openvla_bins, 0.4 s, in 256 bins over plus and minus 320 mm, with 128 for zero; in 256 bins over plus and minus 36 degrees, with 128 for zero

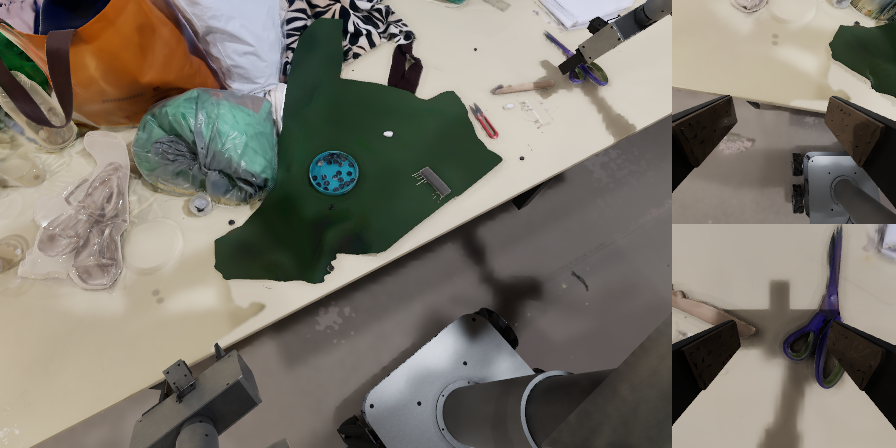R 561 -380 933, -19 12 98, 83 -51 22, 78. L -212 222 609, -34 -8 94, 80 -55 24, 78. Base. Camera 750, 0 -42 -91

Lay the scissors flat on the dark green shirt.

140 111 142 83 162 139 255 128 128 128 128 128 128 255 128 128 128
